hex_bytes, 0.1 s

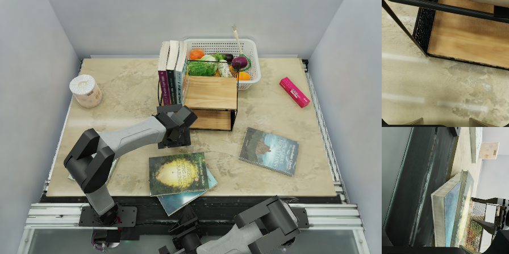R -2 921 170, -41 42 81, -19 -91 38, 50. L -63 896 417, -4 90 44, 99 -2 12, 70. Camera 959, 0 87 49, 100 0 0

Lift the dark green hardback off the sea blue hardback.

81F81483880082580A52E7E080C82E80B8107EF0D7
